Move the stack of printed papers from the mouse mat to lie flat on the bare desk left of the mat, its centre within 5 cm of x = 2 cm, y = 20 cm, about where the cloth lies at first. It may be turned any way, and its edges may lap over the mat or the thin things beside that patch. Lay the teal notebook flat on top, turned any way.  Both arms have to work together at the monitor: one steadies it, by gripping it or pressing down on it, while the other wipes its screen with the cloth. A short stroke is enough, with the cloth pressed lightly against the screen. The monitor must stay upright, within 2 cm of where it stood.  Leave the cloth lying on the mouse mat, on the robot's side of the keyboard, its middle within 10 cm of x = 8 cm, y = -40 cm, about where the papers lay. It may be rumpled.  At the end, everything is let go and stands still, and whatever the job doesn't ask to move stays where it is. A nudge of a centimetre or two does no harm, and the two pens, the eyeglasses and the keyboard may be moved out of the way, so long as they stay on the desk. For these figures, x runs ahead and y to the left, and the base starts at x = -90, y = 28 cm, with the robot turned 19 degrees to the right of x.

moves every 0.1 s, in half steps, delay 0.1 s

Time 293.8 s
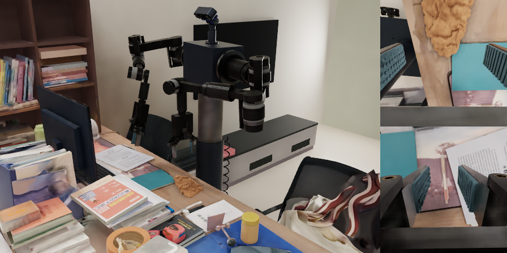C520 R429679672482596477445509583033 L491680638501600501417501444086 E500549

R505504496
hold
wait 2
R505514503505496496500
R511530506508494493500
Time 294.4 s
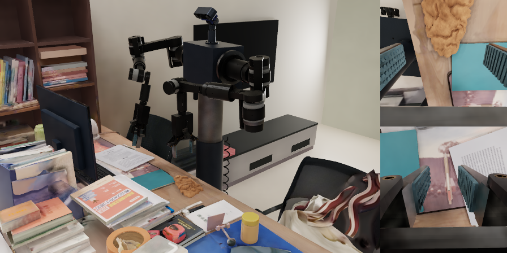C520 R430681671483596478444509582033 L491680638501600501417501444086 E500549

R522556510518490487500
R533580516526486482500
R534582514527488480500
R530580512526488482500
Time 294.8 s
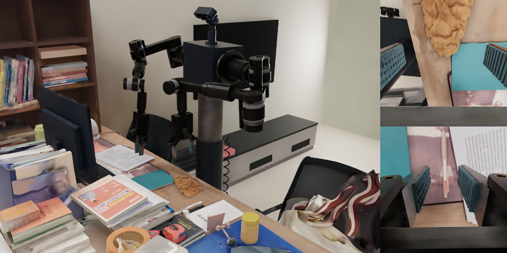C520 R434696674496600494437502578033 L491680638501600501417501444086 E500549

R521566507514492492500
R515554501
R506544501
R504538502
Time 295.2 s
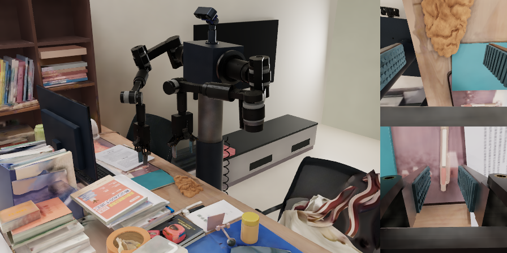C520 R438708675500600500434500576033 L491680638501600501417501444086 E500549

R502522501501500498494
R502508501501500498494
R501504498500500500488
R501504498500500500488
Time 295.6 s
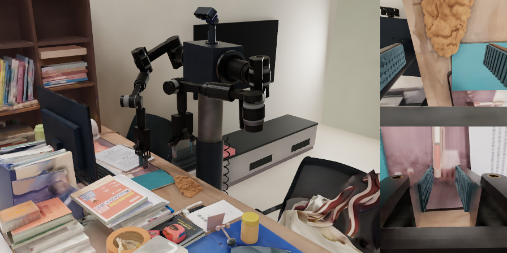C520 R438711675500600500435500576025 L491680638501600501417501444086 E500549

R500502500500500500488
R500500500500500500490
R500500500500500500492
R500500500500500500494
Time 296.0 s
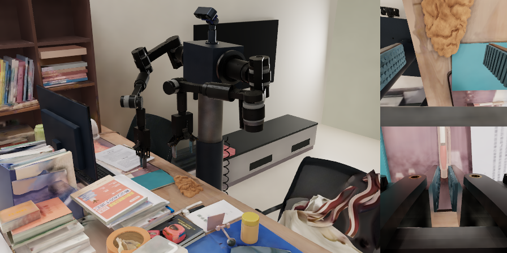C520 R438711675500600500435500576007 L491680638501600501417501444086 E500549

R500500500500500500495
R500500500500500500495
R500484500500500500495
R500470500500500500504
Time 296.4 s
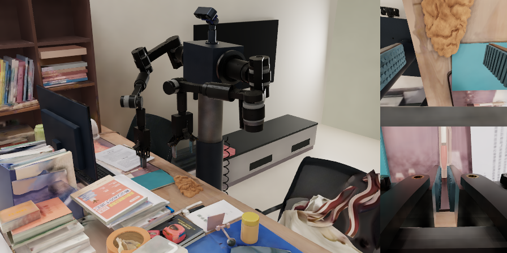C520 R438710675500600500434500575003 L491680638501600501417501444086 E500549

R513444505500500500504
R527424508500500500504
R563448518
R596476529
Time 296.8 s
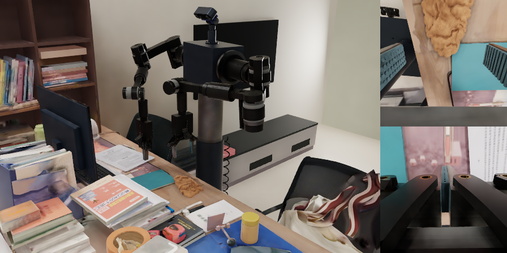C520 R445698677500600500435500576000 L491680638501600501417501444086 E500549

R585506528
R568526521
R542544514
R519554506
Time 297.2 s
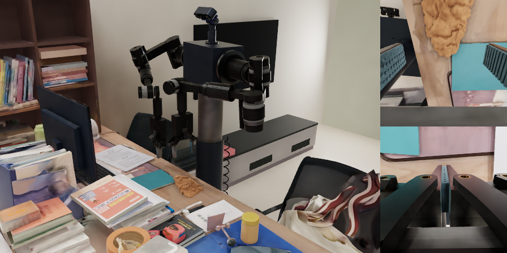C520 R461702682500600500434500575000 L491680638501600501417501444086 E500549

R508548502
R504540500
R502522501500500500528
R502508501500500500528
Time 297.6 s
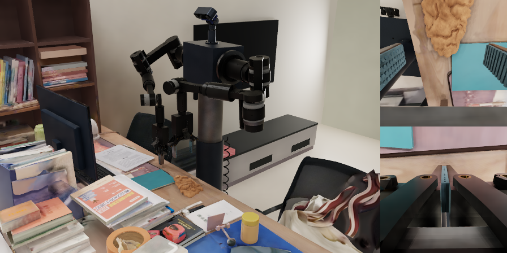C520 R461711682500600500435500576004 L491680638501600501417501444086 E500549

R500502500500500500523
R500500500500500500506
hold
hold
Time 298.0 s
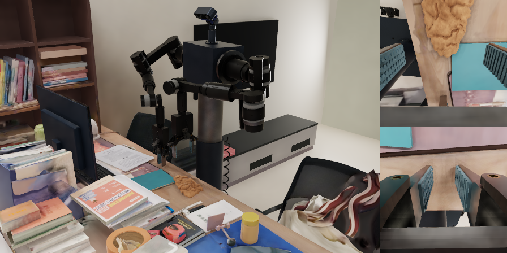C520 R461711682500600500435500576026 L491680638501600501417501444086 E500549

R498486499
R496470498
R479452488
R460440481
R429462468
